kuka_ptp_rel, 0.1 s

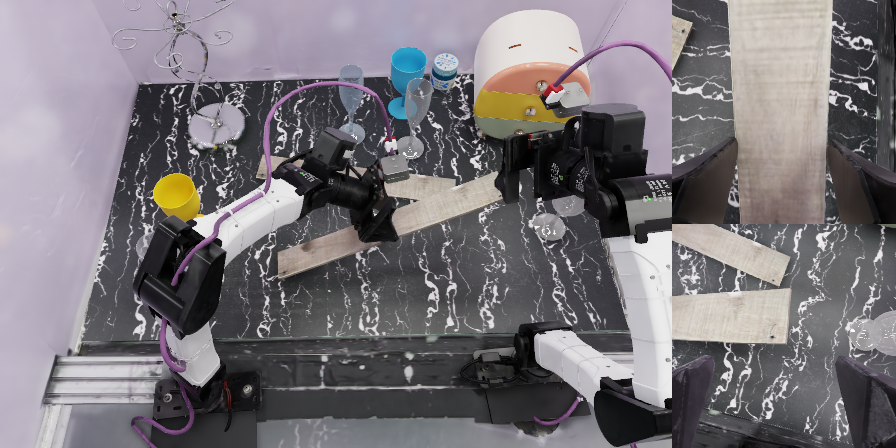R joints 2 56 79 -62 -8 -2, 241 -274 306, 76 15 -63, 16 -99 -4, 91. L joints -41 103 76 -18 45 21, 264 -70 146, -9 -86 -50, -98 -3 22, 69. Camera -174 47 962, 47 -1 -88, -8 -100 -3

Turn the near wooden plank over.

R: PTP_REL {A1 -0.07, A2 -0.04, A3 -0.02, A4 -0.01, A5 -0.15, A6 -0.04}
R: GRIP(91.0)
L: PTP_REL {A1 -1.79, A2 1.14, A3 1.12, A4 -2.18, A5 -2.64, A6 2.71}
L: GRIP(50.7)
